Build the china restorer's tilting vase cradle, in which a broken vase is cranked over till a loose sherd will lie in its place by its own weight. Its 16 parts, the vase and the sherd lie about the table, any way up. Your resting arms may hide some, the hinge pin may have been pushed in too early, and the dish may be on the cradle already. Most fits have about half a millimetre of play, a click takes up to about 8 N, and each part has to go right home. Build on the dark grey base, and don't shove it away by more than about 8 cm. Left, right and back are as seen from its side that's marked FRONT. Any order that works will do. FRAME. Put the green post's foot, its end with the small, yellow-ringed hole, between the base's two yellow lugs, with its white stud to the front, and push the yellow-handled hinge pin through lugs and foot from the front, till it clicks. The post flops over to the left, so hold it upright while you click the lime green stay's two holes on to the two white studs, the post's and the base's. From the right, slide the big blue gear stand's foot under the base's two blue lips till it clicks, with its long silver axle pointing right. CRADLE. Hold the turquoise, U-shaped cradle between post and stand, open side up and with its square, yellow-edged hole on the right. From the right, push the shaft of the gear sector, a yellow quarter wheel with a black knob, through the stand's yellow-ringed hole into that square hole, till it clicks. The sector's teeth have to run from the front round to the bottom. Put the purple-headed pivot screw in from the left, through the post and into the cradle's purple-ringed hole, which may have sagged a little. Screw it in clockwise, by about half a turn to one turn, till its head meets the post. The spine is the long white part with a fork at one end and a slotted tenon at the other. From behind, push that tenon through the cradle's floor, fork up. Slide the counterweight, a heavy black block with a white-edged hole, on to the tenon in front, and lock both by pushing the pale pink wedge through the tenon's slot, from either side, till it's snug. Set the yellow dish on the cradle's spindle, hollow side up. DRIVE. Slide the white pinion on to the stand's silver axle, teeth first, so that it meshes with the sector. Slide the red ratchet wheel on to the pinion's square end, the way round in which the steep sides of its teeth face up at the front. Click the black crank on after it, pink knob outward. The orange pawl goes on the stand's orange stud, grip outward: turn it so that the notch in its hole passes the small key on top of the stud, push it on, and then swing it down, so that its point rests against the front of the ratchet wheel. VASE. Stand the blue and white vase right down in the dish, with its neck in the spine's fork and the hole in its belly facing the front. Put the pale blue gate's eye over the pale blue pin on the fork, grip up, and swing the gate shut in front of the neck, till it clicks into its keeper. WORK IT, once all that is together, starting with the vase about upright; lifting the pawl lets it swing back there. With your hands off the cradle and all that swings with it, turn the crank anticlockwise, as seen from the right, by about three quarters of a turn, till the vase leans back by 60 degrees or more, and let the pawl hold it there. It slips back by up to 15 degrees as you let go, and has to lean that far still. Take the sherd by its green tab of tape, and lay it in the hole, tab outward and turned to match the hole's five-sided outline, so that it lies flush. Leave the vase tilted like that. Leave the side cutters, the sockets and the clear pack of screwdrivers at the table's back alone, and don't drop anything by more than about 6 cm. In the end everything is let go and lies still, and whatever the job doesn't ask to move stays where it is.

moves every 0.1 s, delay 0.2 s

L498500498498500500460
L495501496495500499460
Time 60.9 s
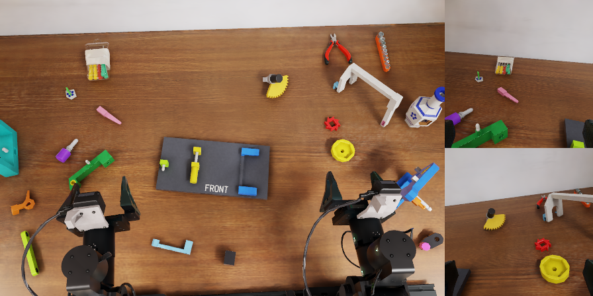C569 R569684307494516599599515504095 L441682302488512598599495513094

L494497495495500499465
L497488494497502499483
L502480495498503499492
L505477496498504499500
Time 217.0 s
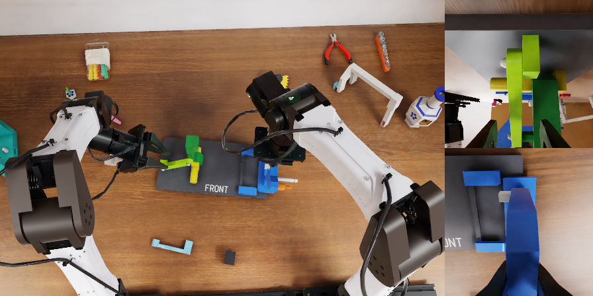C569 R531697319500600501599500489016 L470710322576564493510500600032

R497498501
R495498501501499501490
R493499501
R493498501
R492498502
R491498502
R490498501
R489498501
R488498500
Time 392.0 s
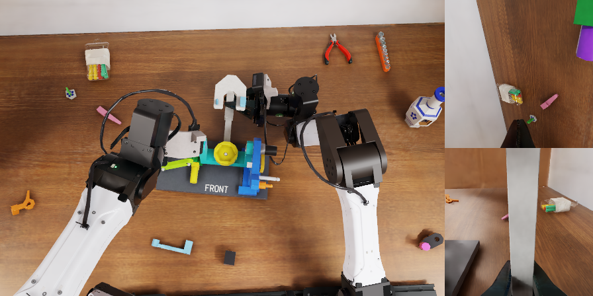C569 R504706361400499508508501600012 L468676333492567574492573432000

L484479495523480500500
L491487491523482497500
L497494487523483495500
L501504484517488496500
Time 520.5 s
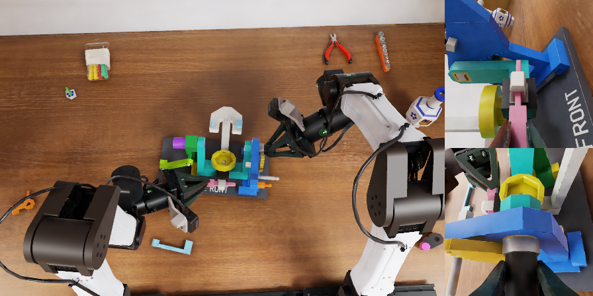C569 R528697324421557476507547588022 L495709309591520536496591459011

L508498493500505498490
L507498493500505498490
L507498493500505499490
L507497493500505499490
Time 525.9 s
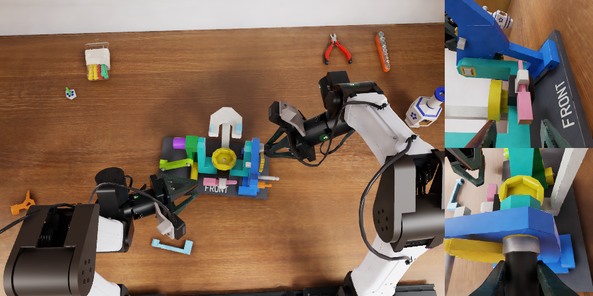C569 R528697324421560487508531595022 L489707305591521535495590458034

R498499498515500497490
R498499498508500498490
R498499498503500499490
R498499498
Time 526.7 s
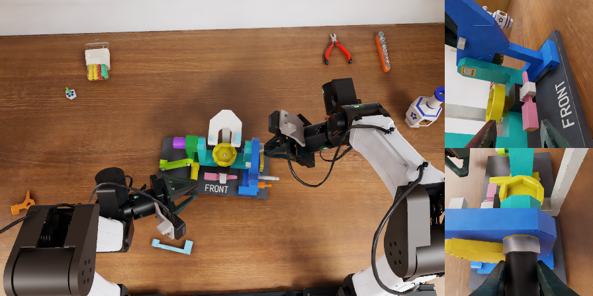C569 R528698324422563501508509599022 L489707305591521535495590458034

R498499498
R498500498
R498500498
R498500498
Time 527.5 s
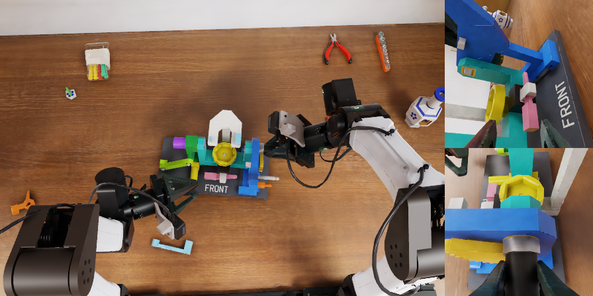C569 R527697324422563502508507599026 L489707305591521535495590458034

R506514500498501493500
R515524505497504488500
R515524505497504488500
R518521505497504488500
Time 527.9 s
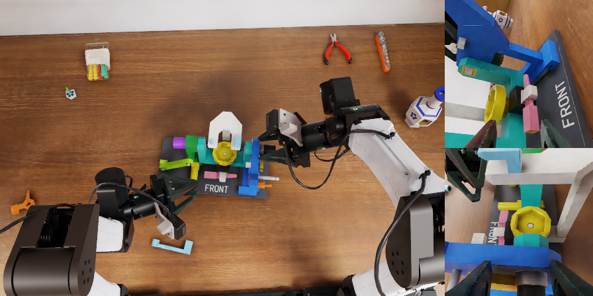C569 R523691323416555500503505600044 L489707305591521535495590458034

R521519505497504488500
R523516506498504489500
R523514506500503489500
R528507508502503489500
R533501509503503489500
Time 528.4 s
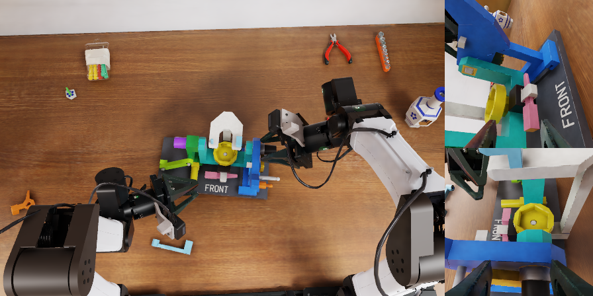C569 R525691322417555499504509599044 L489707305591521535495590458034

R529503510504502490500
R521508510505501490500
R515511507503501490500
R514512505502501490500
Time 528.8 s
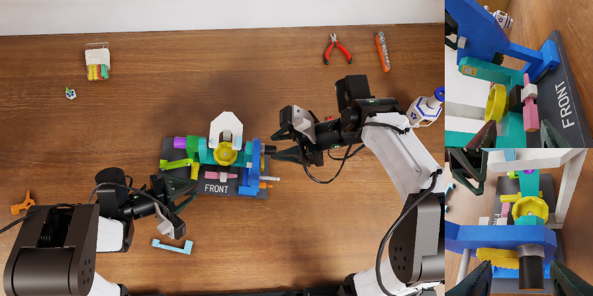C569 R530689323417556500506510599044 L489707305591521535495590458034

R514512506501501490500
R514513506501501490500
R513513505501502491500
R510512503500502492500
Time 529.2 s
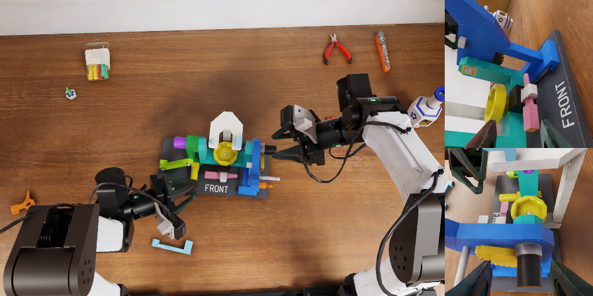C569 R531688323418557500506508600044 L489707305591521535495590458034

R507510501500501494500
R505507500499501496500
R503504499
R501503499
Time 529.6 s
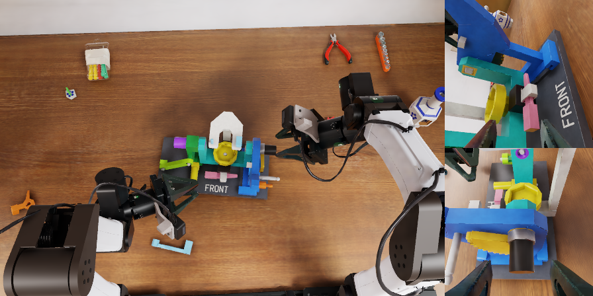C569 R533691324421562502507507600044 L489707305591521535495590458034

hold
hold
hold
hold
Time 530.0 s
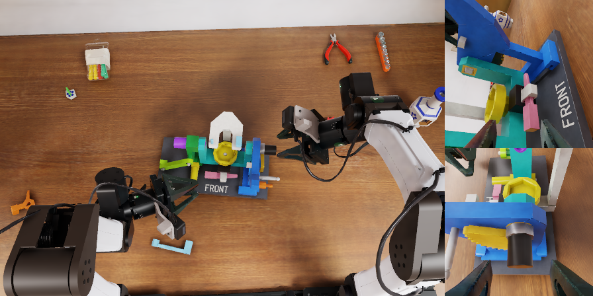C569 R534691324422563502508507599044 L489707305591521535495590458034

hold
hold
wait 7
R513495506499503498519
R526491512498507496519
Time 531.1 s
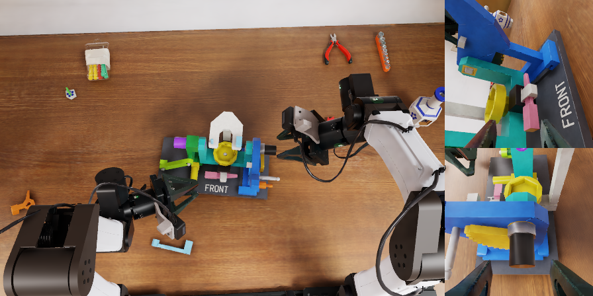C569 R534692324422563502508507599044 L489707305591521535495590458034

R532487518499509495509
R535487527502512493500
R536490529501514491500
R532494525499513491500
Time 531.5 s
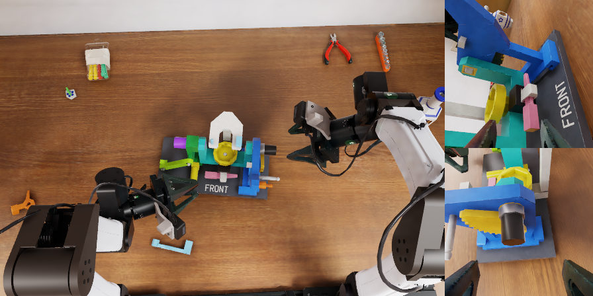C569 R541690326424564505516512598063 L489707305591521535495590458034

R534496524497515491500
R537496525497517490500
R533495522497515491500
R536494522497517491500
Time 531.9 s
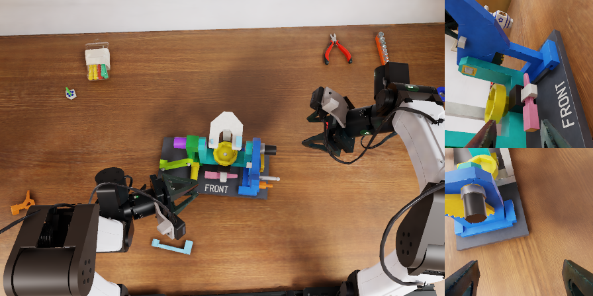C569 R551690333429569515531512594063 L489707305591521535495590458034

R539494523497518491500
R535494520497516492500
R537494520498517492500
R540493521498519491500
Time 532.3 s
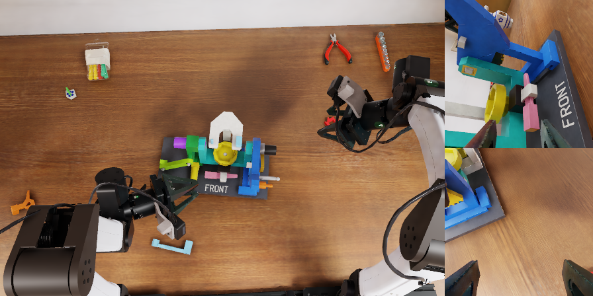C569 R561689339437574523548514587063 L489707305591521535495590458034

R536493519499516492500
R539491520499518492500
R543491520499519492500
R538491518500517492500
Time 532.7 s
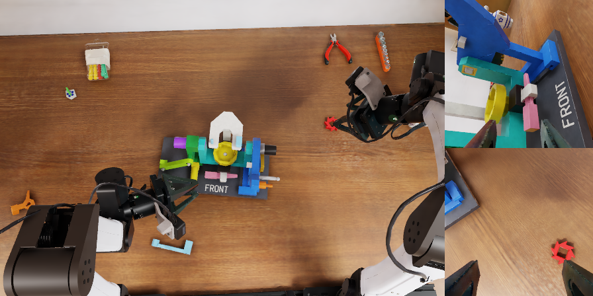C569 R571689343446579529563515576063 L489707305591521535495590458034

R541491517499518492500
R544490516499519492500
R540490515500517493500
R542490513500518493500
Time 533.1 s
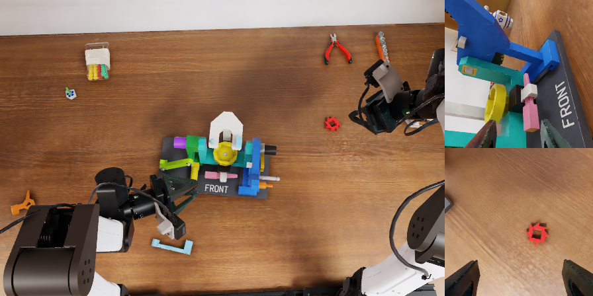C569 R581688347455582536576514564063 L489707305591521535495590458034

R545489514500520493500
R540489513500517493500
R543488511500519493500
R546487510500520492500
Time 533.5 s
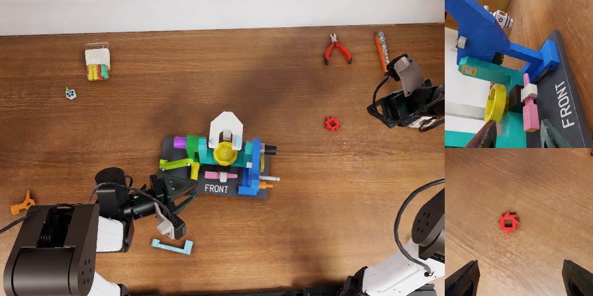C569 R593688349465584541587512548063 L489707305591521535495590458034

R542487509501518493500
R545487508501519493500
R547487507501521493500
R542487507501518493500
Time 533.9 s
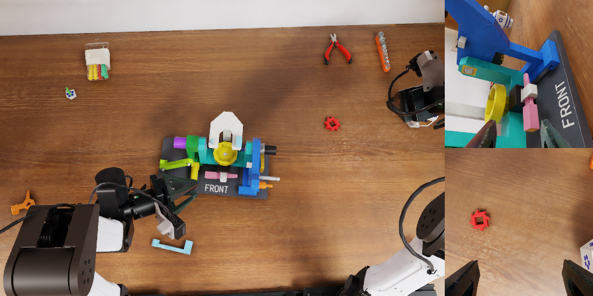C569 R604686351476586545594510532063 L489707305591521535495590458034

R542487505501518493500
R540487505501517493500
R540487504502517493500
R533487504502514494500
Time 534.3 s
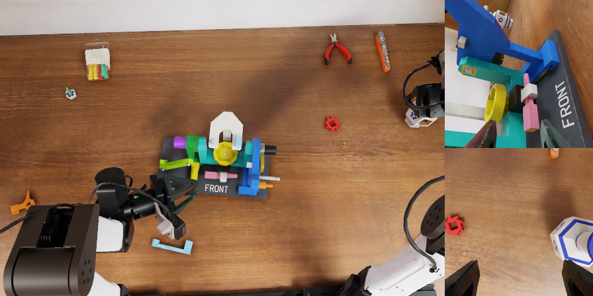C569 R615685351486587548599508515063 L489707305591521535495590458034

R529490505501512495500
R525493507501510495500
R524495507502509494500
R522494506502508494500
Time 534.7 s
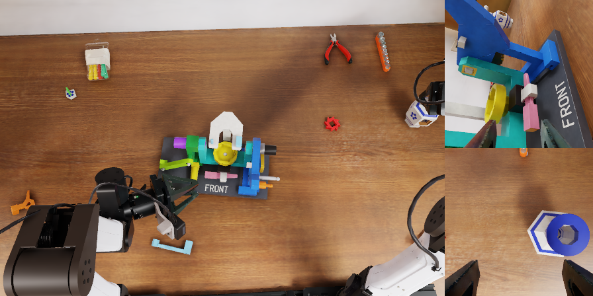C569 R622685352494587549600506502063 L489707305591521535495590458034

R520494504501507495500
R519496504500506495500
R520496505501506495500
R520493506502506494500
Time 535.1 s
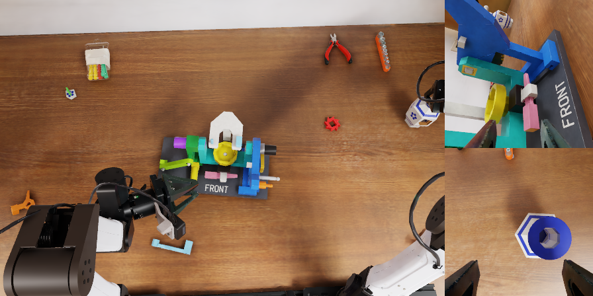C569 R625686353498587550600505496063 L489707305591521535495590458034

R518490505502505495500
R514490504501504495500
R513490504501503495500
R512489504502503495500
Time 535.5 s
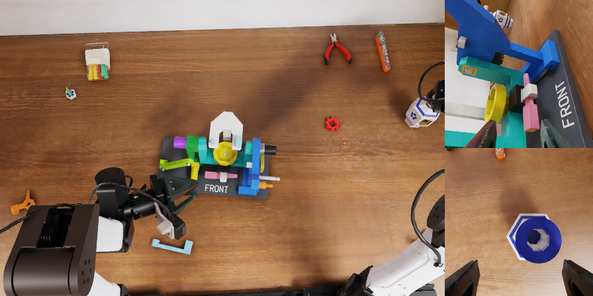C569 R628688353500587550600505493063 L489707305591521535495590458034

R511489504502502495500
R511489504502502495500
R510490503501502495500
R507494502501501497500
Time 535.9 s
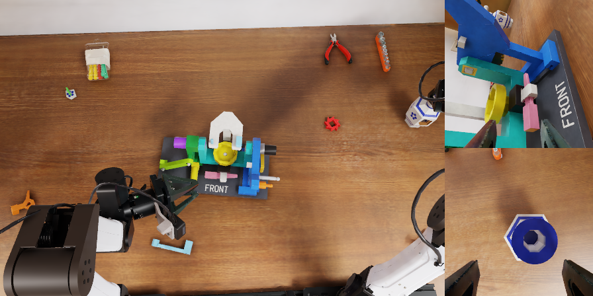C569 R629687354501587550600504491063 L489707305591521535495590458034

R504498501
hold
hold
hold
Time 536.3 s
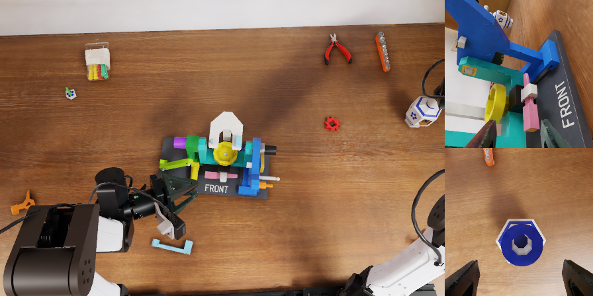C569 R631685354504586551599501490063 L489707305591521535495590458034

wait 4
R498504503
R498509507
R497513507
R497516506
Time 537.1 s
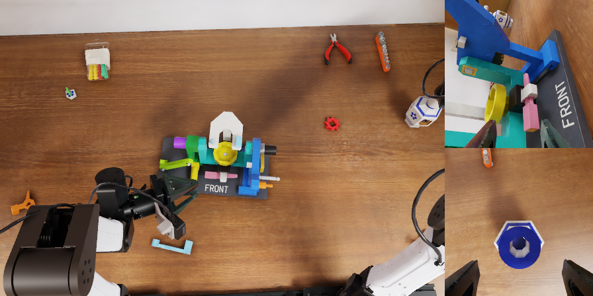C569 R632685355505586551599500490063 L489707305591521535495590458034

R496515505497500501500
R495515504497500502500
R494514505
R494510506
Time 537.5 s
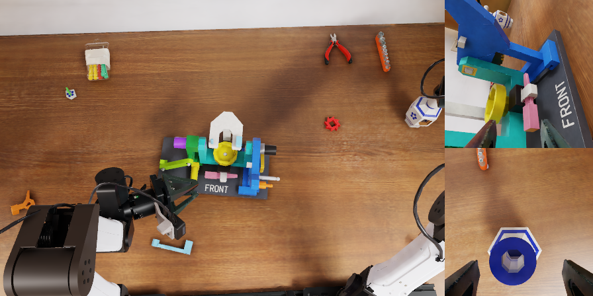C569 R633689357505586551599500490063 L489707305591521535495590458034

R493507506
R493508506
R493508505
R493508504
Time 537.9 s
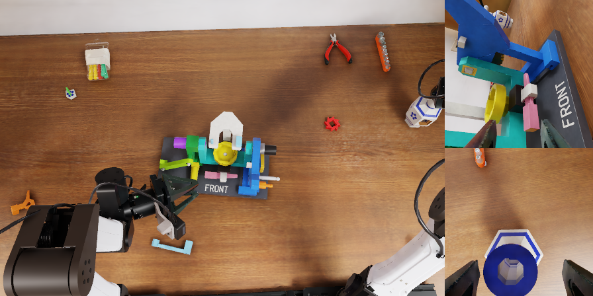C569 R633692358505586551599500489063 L489707305591521535495590458034

R493506503
R493504502
R493504502
R493504502
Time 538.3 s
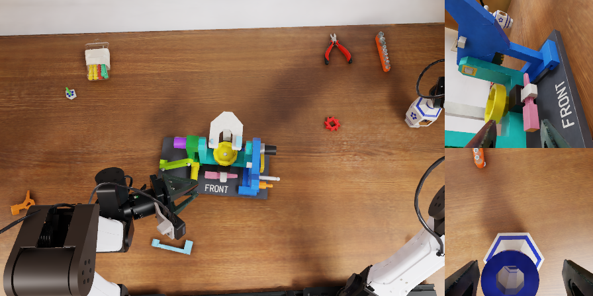C569 R633693359505586551599501489063 L489707305591521535495590458034

R494504501
R496503500
R498503498
R499503498
R499503498
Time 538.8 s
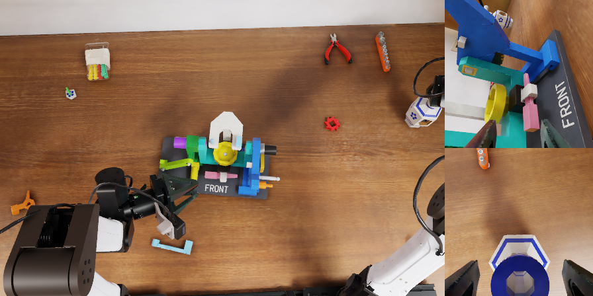C569 R632693360505586551599501490063 L489707305591521535495590458034

R499503498
R499503498
R499503498
R499503498
R499502499
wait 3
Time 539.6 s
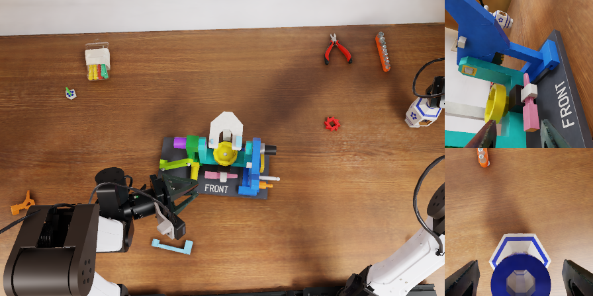C569 R632694359504586550599501490063 L489707305591521535495590458034

R500500499500500500460
R500501499500500500460
R500500500500500500482
R500500500500500500486
R500500500500500500486
